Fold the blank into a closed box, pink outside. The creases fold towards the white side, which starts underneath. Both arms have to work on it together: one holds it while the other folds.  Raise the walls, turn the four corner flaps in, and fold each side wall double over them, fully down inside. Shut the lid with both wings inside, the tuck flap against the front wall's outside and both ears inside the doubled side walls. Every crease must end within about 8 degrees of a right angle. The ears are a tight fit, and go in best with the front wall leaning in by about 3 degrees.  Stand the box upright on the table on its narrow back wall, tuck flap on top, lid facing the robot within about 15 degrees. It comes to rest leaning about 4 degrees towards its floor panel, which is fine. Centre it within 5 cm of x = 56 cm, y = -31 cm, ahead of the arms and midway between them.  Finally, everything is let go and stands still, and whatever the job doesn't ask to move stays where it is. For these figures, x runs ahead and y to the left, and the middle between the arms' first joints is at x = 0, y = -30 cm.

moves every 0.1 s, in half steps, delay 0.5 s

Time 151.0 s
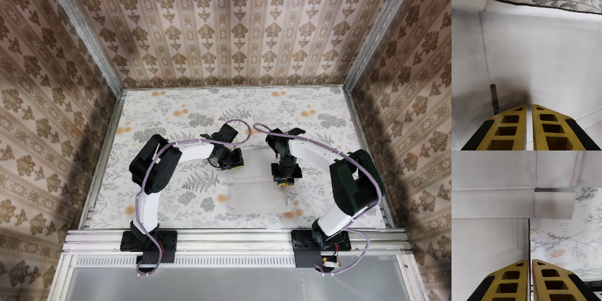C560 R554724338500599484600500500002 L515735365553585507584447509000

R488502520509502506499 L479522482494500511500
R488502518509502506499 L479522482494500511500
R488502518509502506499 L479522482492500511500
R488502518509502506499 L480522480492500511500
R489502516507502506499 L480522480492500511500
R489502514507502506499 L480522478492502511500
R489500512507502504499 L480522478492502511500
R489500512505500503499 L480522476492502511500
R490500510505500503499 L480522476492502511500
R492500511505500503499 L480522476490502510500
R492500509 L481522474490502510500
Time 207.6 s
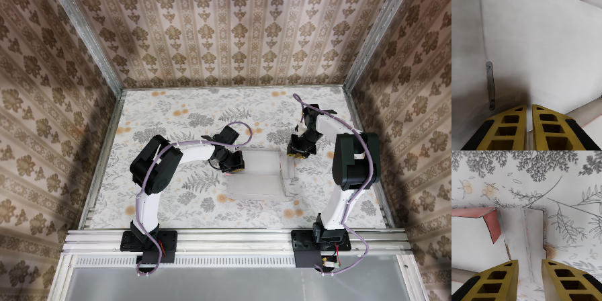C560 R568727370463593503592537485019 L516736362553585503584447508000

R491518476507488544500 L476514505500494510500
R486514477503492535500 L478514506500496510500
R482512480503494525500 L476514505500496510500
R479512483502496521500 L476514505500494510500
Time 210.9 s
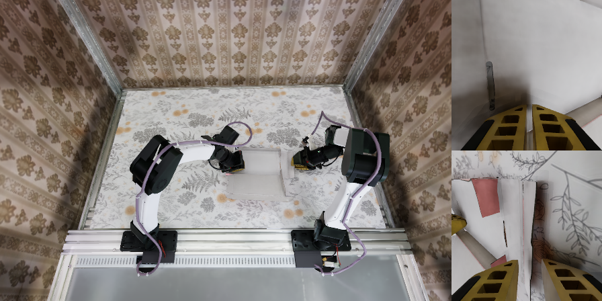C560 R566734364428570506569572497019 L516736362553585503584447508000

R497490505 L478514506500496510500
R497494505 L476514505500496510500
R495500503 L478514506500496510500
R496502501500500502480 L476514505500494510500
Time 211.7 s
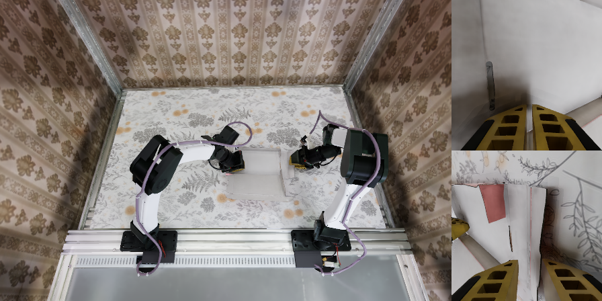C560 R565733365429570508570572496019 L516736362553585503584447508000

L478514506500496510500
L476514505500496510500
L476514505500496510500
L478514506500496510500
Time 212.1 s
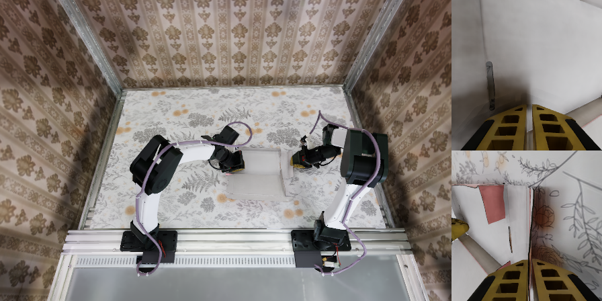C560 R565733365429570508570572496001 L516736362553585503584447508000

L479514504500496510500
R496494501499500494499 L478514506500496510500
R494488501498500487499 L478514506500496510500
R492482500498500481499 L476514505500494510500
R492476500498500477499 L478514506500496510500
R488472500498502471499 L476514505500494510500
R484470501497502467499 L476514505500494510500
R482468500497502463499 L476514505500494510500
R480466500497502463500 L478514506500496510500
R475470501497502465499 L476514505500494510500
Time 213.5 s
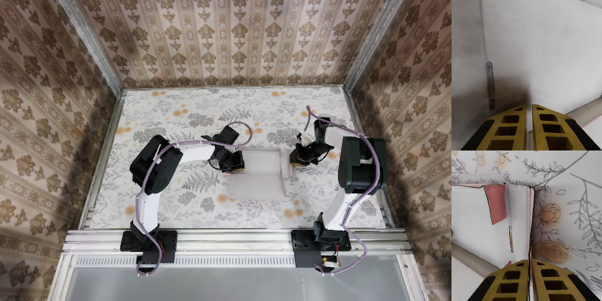C560 R564730366450586507586551496001 L516736362553585503584447508000

R500502500497504456499 L476514505500494510500
R508502502496504460499 L476514505500494510500
R505502503495504462499 L476514505500494510500
R502500502497502465499 L476514505500494510500
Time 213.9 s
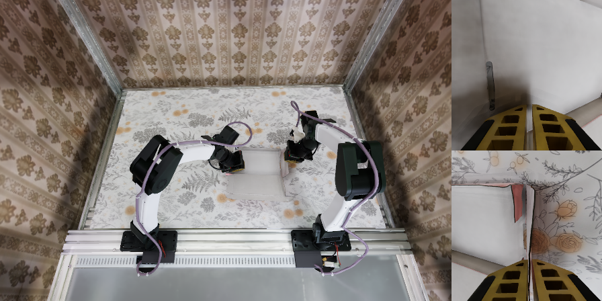C560 R557725366463593506593537496001 L516736362553585503584447508000

R497500504497502465499 L476514505500494510500
R500500502497502473499 L476514505500494510500
R500500502497502483499 L476514507500494510500
R502500502498502489499 L476514507500494510500
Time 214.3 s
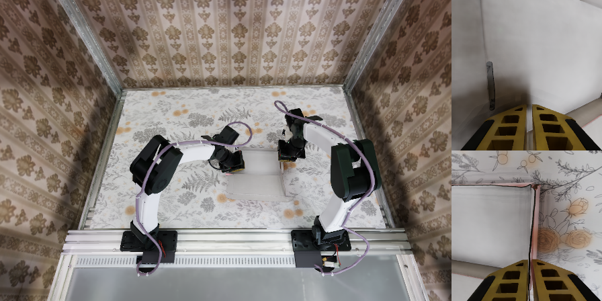C560 R556725366479598505598521495001 L516736362553585503584447508000

R502500502500502492499 L476514505500494510500
R502500502499502494499 L478514506500496510500
R502500502499502494499 L476514505500496510500
R502500502499502494499 L476514505500494510500
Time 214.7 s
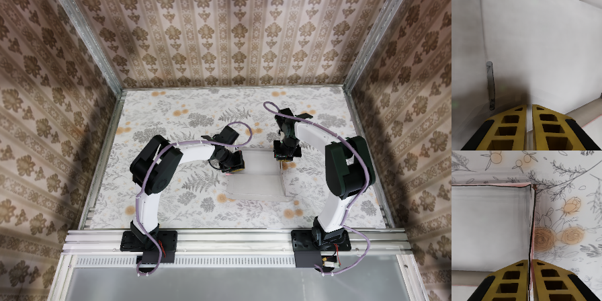C560 R555725366491599504599509495001 L516736362553585503584447508000

L478514506500496510500
L478514506500496510500
L476514505500494510500
L476514505500494510500
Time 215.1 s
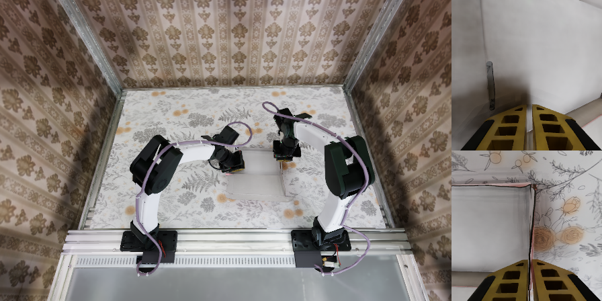C560 R555725366492600504600508495001 L516736362553585503584447508000

L476514505500494510500
L476514505500496510500
R502500502500500500522 L476514505500494510500
R502500502500500500522 L476514505500494510500
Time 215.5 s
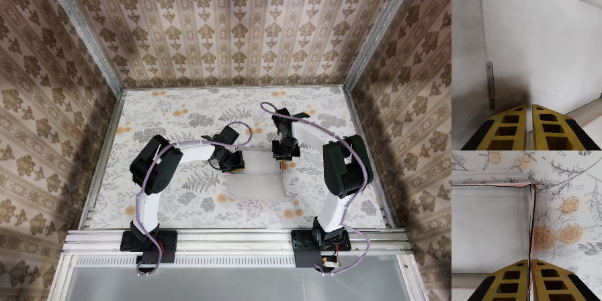C560 R555725366494600504600506495001 L516736362553585503584447508000

R502500502500500500514 L478514506500496510500
R506502499 L476514505500494510500
R508502500 L476514505500494510500
R508502500 L476514505500496510500
R506502499 L476514505500494510500
R507502497 L478514506500494510500
R496502499 L478514506500496510500
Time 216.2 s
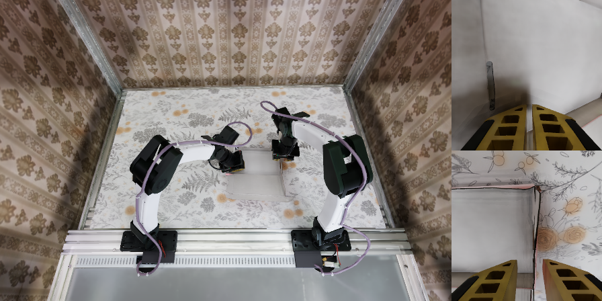C560 R554724366493600504599508493022 L516736362553585503584447508000

R486502499 L476514505500494510500
R478502500 L476514505500494510500
R471500500 L476514505500494510500
R467502503 L476514505500494510500
R464508505 L476514505500494510500
R473506505 L476514505500494510500
R483504505 L476514505500494510500
R493498507 L476514505500494510500
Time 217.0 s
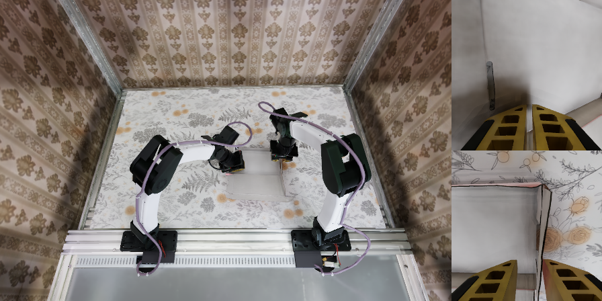C560 R552725366493600503600507495022 L516736362553585503584447508000

R494496509 L476514505500494510500
R498478508 L476514505500494510500
R503458507 L476514507500494510500
R503462505 L476514507500494510500
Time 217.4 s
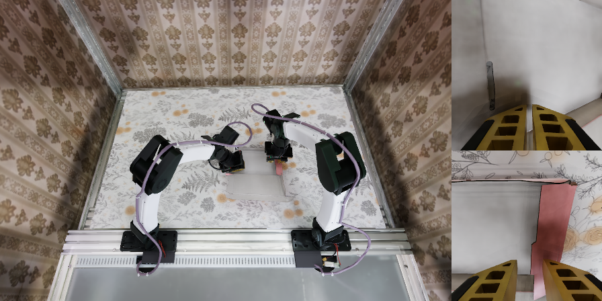C560 R548727365494600501600506496022 L516736362553585503584447508000

R506470499 L476514505500494510500
R505480495 L478514506500496510500
R505482495 L476514505500496510500
R513482498 L476514505500494510500
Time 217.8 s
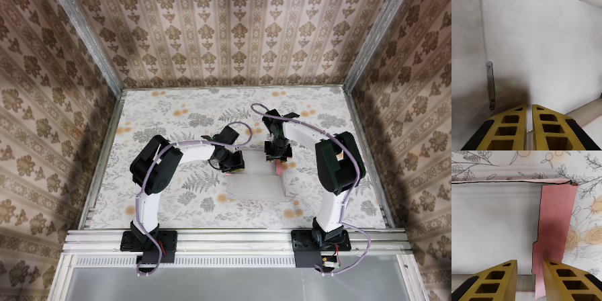C560 R548725366494600502600506495022 L516736362553585503584447508000

R521484498 L478514506500496510500
R525486499 L478514506500496510500
R523486498 L476514505500494510500
R524490495 L478514506500496510500
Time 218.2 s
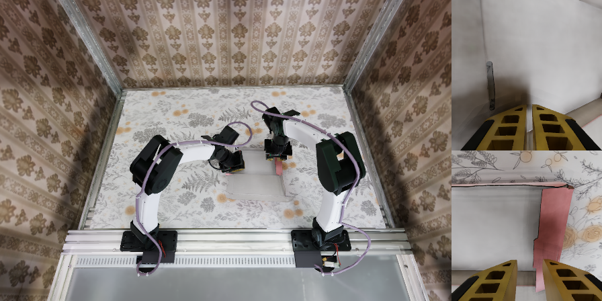C560 R548724366494600502600506495022 L516736362553585503584447508000

R524492491 L476514505500494510500
R527494489 L476514505500494510500
R528496491 L476514505500496510500
R522494492 L476514505500494510500
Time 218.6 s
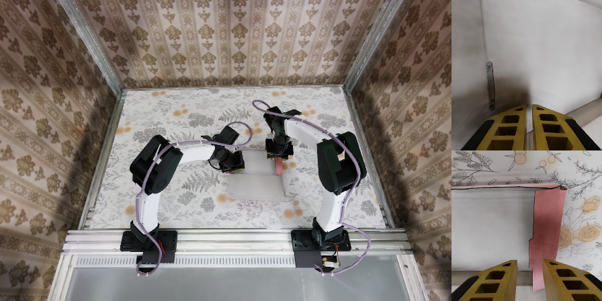C560 R549723367494600502600506493022 L516736362553585503584447508000

R516494493 L476514505500494510500
R511494496504496501500 L478514506500496510500
R509494496 L476514505500494510500
R509494496 L476514505500494510500
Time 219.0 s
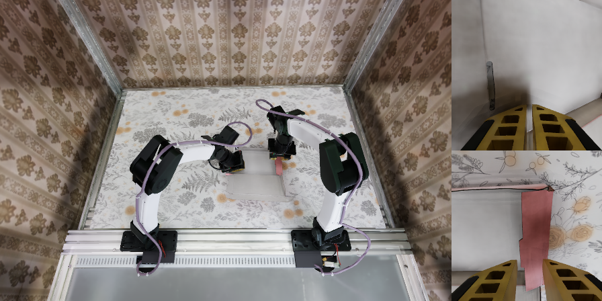C560 R552723367494600502600506493022 L516736362553585503584447508000

R507494497 L476514505500496510500
R504496503 L476514505500494510500
R501498504 L478514506500496510500
R499502504 L478514506500496510500
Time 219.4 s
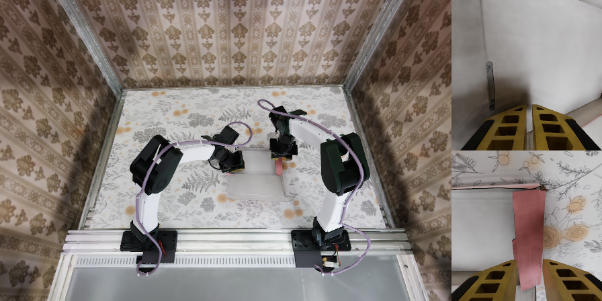C560 R553724366494600501600506493022 L516736362553585503584447508000

L476514505500494510500
L476514505500494510500
L478514506500494510500
L476514505500494510500
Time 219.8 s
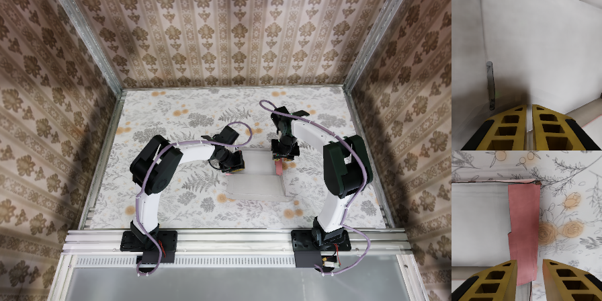C560 R554722365494600503600506495022 L516736362553585503584447508000

L476514505500494510500
L476514507500494510500
R502510500 L476514505500494510500
R502520500 L476514505500494510500
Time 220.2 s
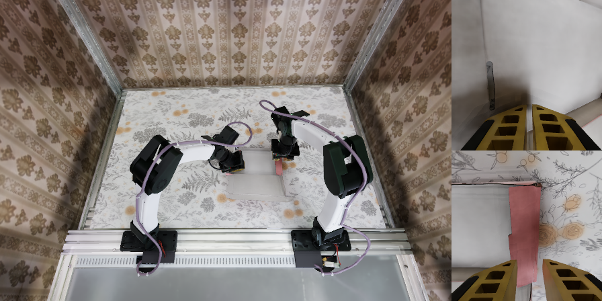C560 R554723366493600503600507495022 L516736362553585503584447508000

R502528500 L476514505500494510500
R502534502 L476514505500494510500
R501534504 L476514505500494510500
R501534504 L476514505500494510500
R501534504 L476514505500494510500
R502536502 L476514505500494510500
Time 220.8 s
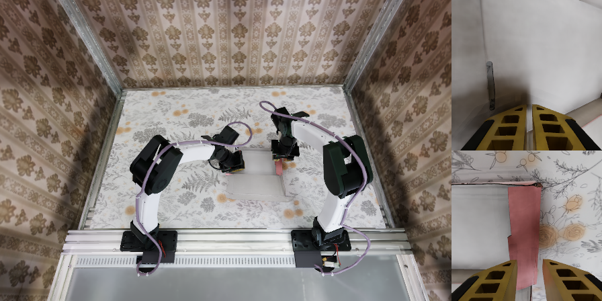C560 R554724365493600503600507495022 L516736362553585503584447508000

R502534500 L476514505500494510500
R504538501 L476514505500494510500
R504540501495500497500 L476514505500494510500
R504540499493500496500 L476514505500494510500
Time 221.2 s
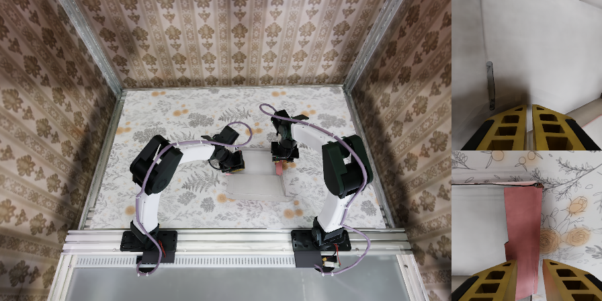C560 R554727366493600505600508495022 L516736362553585503584447508000

R505534497493500496500 L476514505500494510500
R505528497495500497500 L476514507500494510500
R505526497495500497500 L476514507500494510500
R505524497493500496500 L476514505500494510500
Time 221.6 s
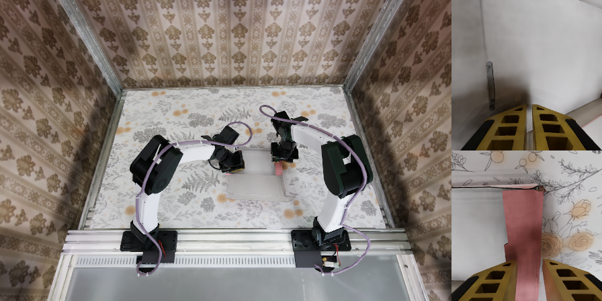C560 R554729366492600506600508495022 L516736362553585503584447508000

R503522496493500496500 L476514505500496510500
R503518496495500497500 L476514505500496510500
R502510498496498499485 L476514505500496510500
R502502500500498500485 L479514504500496510500
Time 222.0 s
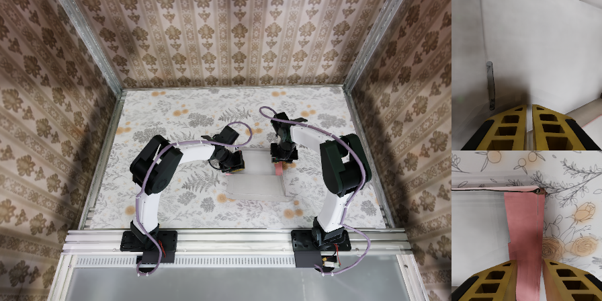C560 R554730366492599506600508495022 L516736362553585503584447508000

R502500500500500500493 L479514504500496510500
R494500501 L478514506500496510500
R494500501 L476514505500494510500
R494500501 L476514505500494510500
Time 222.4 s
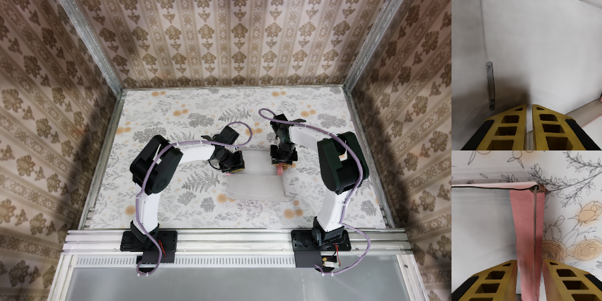C560 R555733366494600504600506494013 L516736362553585503584447508000

R496500501500500502508 L476514505500494510500
L476514505500494510500
L476514505500494510500
L476514505500494510500
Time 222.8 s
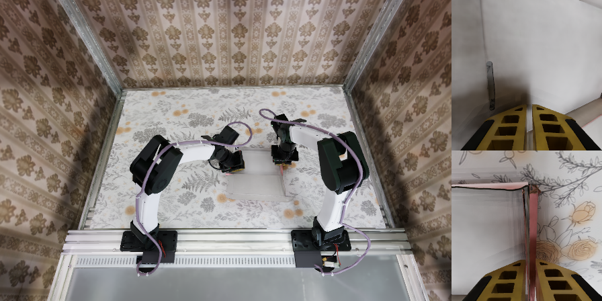C560 R556733366495600503600505495006 L516736362553585503584447508000

L476514505500494510500
L476514505500494510500
L476514505500494510500
L476514505500494510500
L476514505500494510500
L476514505500494510500
L476514507500494510500
L476514507500494510500
L476514505500494510500
L478514506500496510500
L476514505500496510500
R498500500500500502505 L486504499500494510500
L496494491500494510500
L483472494500494510500
L470448496500494510500
L460426496498496508500
L453404499499496506500
L441400508505492497526
R504500501 L432396523511490486526
R506500501 L439400530517490477518
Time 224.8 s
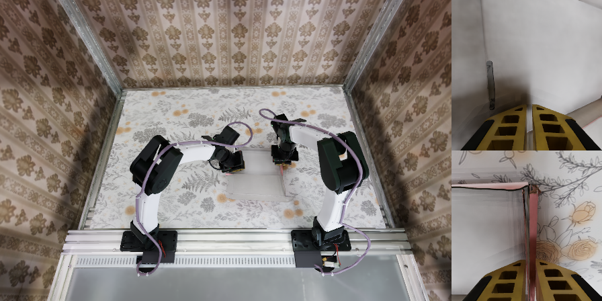C560 R556733366495600503600505495005 L516736361552586503585448509000

R495498503 L443404531518490471500
R482496507501500496500 L449406530519492467500
R478496510 L459406530519494465500
R473494511503498496500 L459402532521494466500
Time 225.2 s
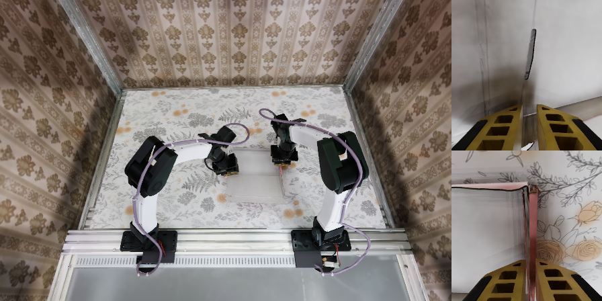C560 R554733365493600502600507495005 L504734356542591497590459517025

R470494508 L457402532524494464500
R472492507 L457406530523496466500
R465492509 L464422507521490468500
R461494510501498496500 L474436487521486468500
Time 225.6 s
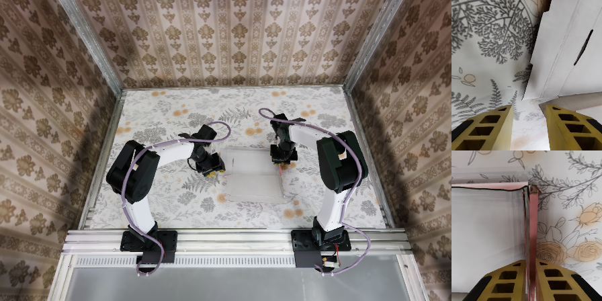C560 R553733367493600502600507495006 L489732356544590498587458526026

R472494509 L493440493522490470500
R473494505 L499438506527484469500
R477494502 L502436521529480467500
R475494501 L498440518529480467500
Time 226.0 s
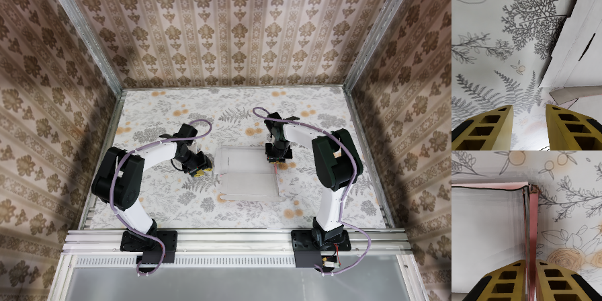C560 R547733369492600503600508497006 L476730353550587499582454535026

R471494500499498496500 L521440537530486471500
R471494500 L544442556534492474500
R476494499499498494500 L552444564534494474500
R480496498497500493500 L545444560533496476500
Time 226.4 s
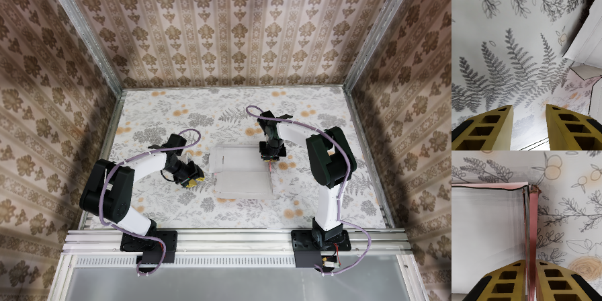C560 R542733371492600504600508499006 L471732342553585499577453542026

R485496495497500493500 L535442560531496478500
R489498496497500493500 L529442557529496479500
R489498494497500493500 L530442555529498479500
R489500494497500493500 L528442555528498481500
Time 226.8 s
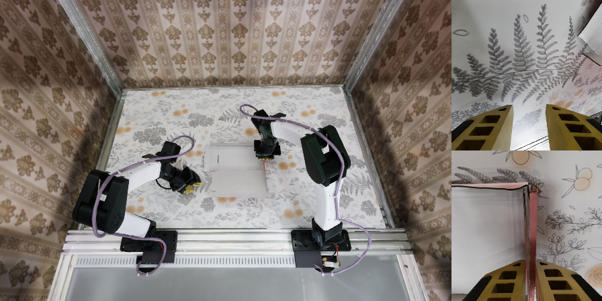C560 R537733373491600504600509500006 L471732341555584502574450545026

R487500493497500493500 L528442553528498481500
R489500494497500493500 L527444550526500481500
R496500491497500493500 L523448546524500484500
R500500490497500493500 L517458536521500488500
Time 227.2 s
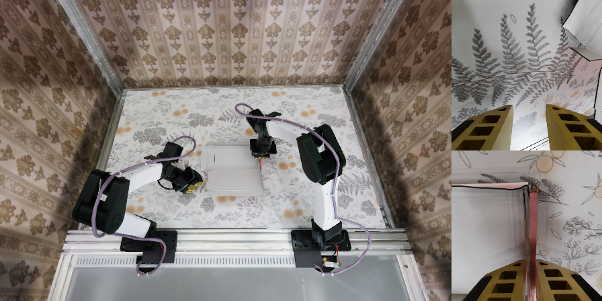C560 R533733374491600504600509501006 L472732342556583504573449545026

R502500490 L511472527514500493500
R500500490 L509482518509500494500
R500500490 L504494511
R502500490
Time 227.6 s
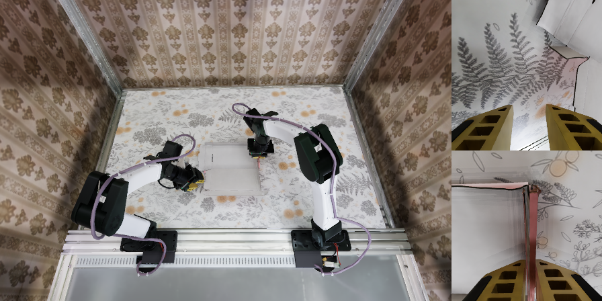C560 R532733374492600504600508501006 L474729345559580509570443543026

R506500491 L497506495
R508500491 L495508495
R509500494 L495506495
R507500493 L495506495
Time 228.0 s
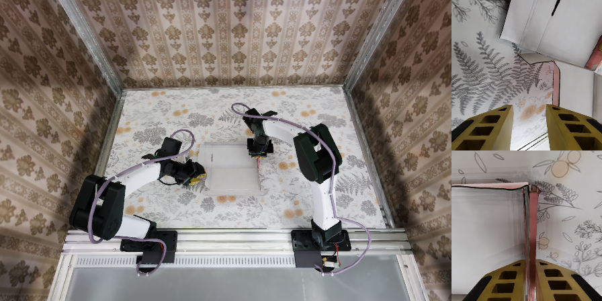C560 R531733374492600504600508501006 L477724349563576515568437538026

R507500493 L497506495
R507500493 L495506495
R507500495 L497506495
R507500495 L497506495
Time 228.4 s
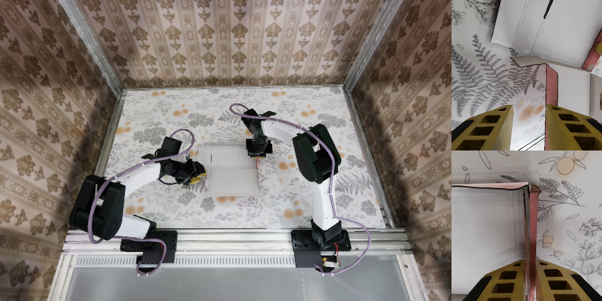C560 R531733374493600504600507501006 L477724349563576515568437538026

R505500495 L497506495
R505500497 L497506495
R504500499 L497506495
R504500499 L497506495
L497506495
L497506495
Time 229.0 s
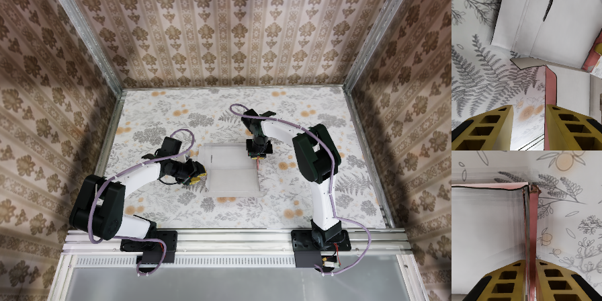C560 R531733373493600503600506501006 L477724349563576515568437538026

L496504497
L498504498
L498504498
L498504500
L498504500
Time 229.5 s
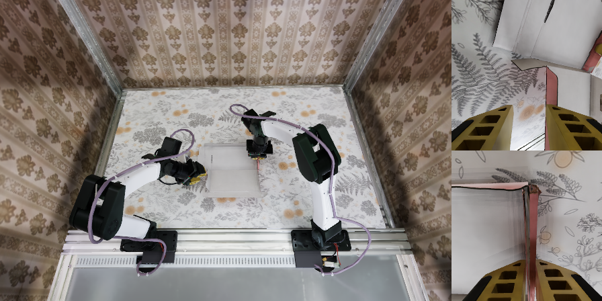C560 R531733373494600502600506501006 L476724349563576514568437538026

L498504500
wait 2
L495492505500506512514
L494480511500512522514
L492466519502518531508
L492458521505524536500
L499470506502528541505
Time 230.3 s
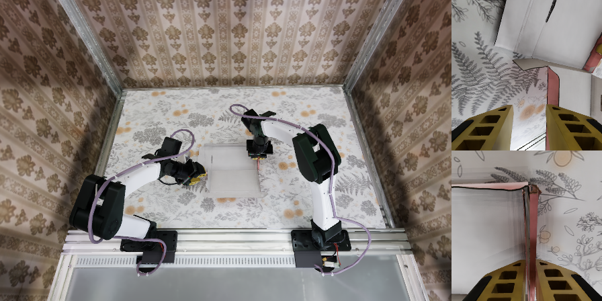C560 R531733373494600502600506501006 L476724348563577514568438539026

L503482495499528545505
L508488489499530547500
L506486491500528549500
L505484497502528549500
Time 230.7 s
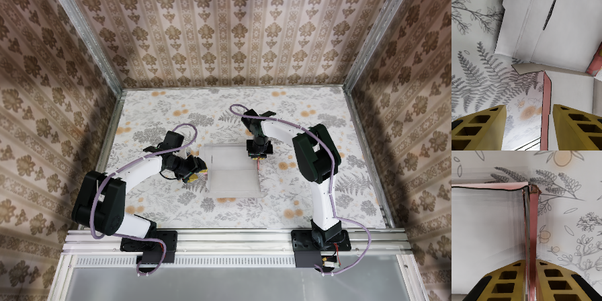C560 R531733373494600502600506501006 L476720352555583511576445536039

L504482499502528549500
L501490496502526549500
L498498491500526551500
L497504487499526553500
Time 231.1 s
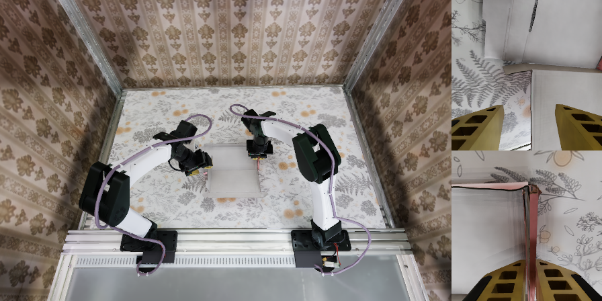C560 R531733373494600502600506501006 L480717353539592505589461524044

L496504489499526553500
L489500494500520539500
L480496496501512527500
L476494495501508516500
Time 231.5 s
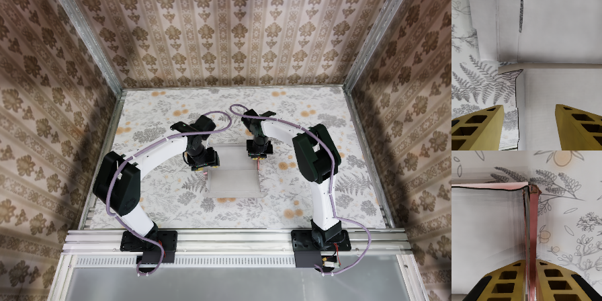C560 R531733373494600502600506501006 L484716353519598502598481511044

L482492498500506512500
L489504494500506508500
L492512490500506508500
L492518488501504506500
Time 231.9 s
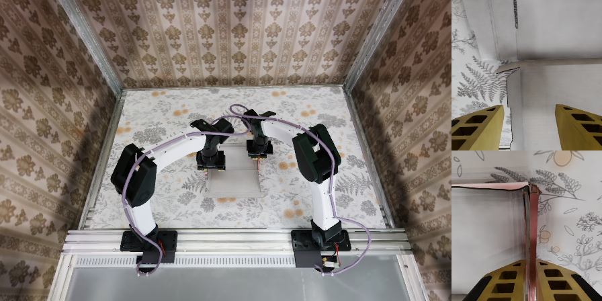C560 R531733373494600502600506501006 L486718351502600500600498501044

L493524486499504506500
L495528487
L500524492
L503524495
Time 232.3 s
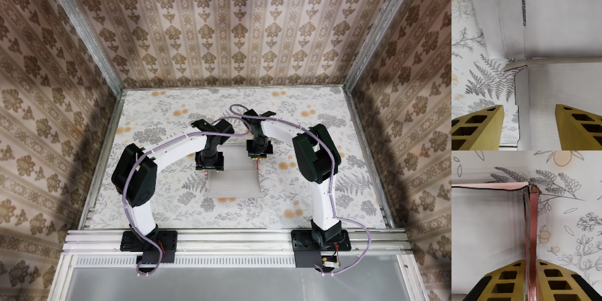C560 R531733373494600502600506501006 L484718351499600501600501501044

L505522495
L504518499
L504514501
L504510503
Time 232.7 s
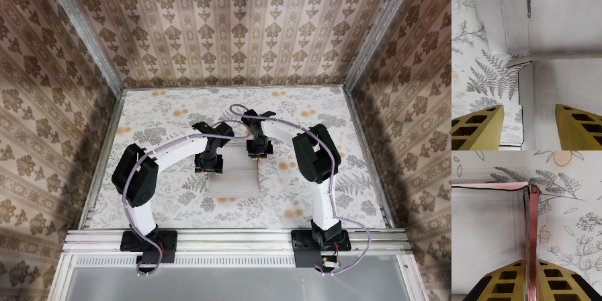C560 R531733373494600502600506501006 L483721349496600498600504500044

L502508502
L502508500504500499460
L502506500504500501460
L504502501502500498478
